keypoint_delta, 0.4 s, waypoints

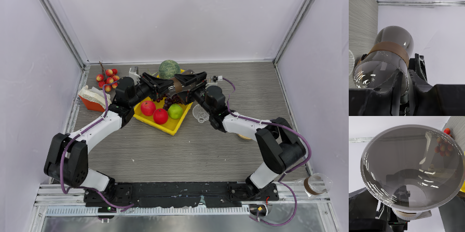R -3 696 564, -57 3 82, 0 100 -4, 84. L -41 666 546, 70 10 71, 8 -100 6, 7. Camera 952, -3 86 50, 100 3 0

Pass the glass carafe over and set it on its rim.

R498502503497535496496457501 L500500500499506500500493501
